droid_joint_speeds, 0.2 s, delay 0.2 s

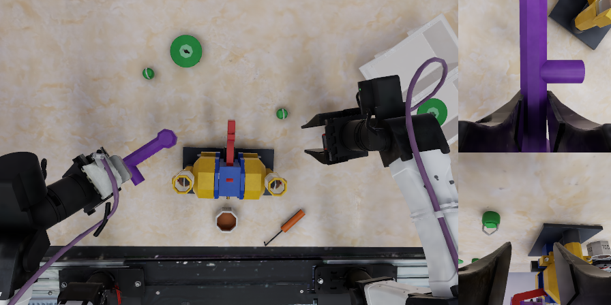R joints 9 113 85 -64 -15 90, 350 -173 70, -7 26 -96, -99 -14 4, 49. L joints -2 78 62 -48 34 46, 293 222 149, 32 -57 -76, -84 -55 6, 24. Camera 401 23 783, -11 -3 -99, 0 -100 3

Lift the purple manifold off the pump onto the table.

[-0.13, -0.26, -0.33, -0.01, 0.03, -0.33, 0.47, 0.22, 0.06, -0.33, 0.33, 0.02, 0.01, 1.00]
